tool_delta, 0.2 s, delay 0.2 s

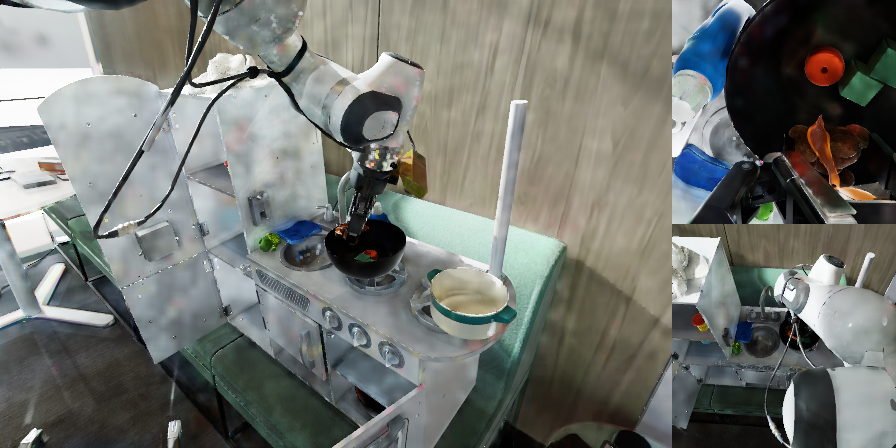R 37 346 695, -21 96 20, -18 16 -97, 56. Camera 880, 0 43 90, 100 0 0

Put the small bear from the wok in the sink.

R444470500497516516460
